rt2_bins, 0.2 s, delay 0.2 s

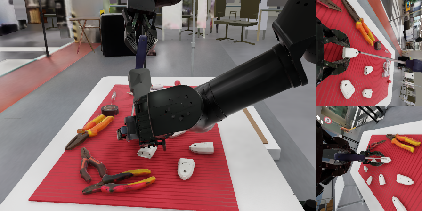R 575 8 251, -10 72 -69, -94 -29 -17, 26. L 596 52 20, 27 -80 -54, -95 -32 0, 37. Camera 483 787 395, 6 -93 -36, -100 -6 0

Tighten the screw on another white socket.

0 127 127 128 128 128 128 255 127 128 127 128 128 128 183
